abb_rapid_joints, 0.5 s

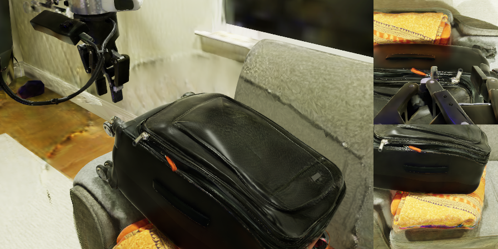R joints 3 -3 10 -125 -1 126 13, 527 123 565, 8 -2 -100, -2 100 -2, 48. Camera 112 -534 907, 61 63 -48, 72 -69 0
MoveAbsJ [3.4,-3.3,10.3,-125.0,-1.0,126.0,12.8], vmax, fine, tool0;
g_MoveTo 47.8;

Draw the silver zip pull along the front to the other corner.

MoveAbsJ [4.2,7.6,10.8,-120.6,-4.2,135.6,15.2], vmax, fine, tool0;
g_MoveTo 48.2;
